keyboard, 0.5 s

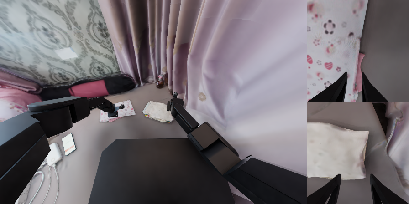R 144 615 316, 4 97 24, 99 0 -17, 48. L -333 695 307, 7 100 2, 33 0 -95, 23. Base. Camera 757, -1 85 53, 100 1 0

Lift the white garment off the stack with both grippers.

R> d5 f21 s2 k5 q1 j2 x12 L> d82 r34 w38 i3 q18 l3 z9 B 0 0 0.1
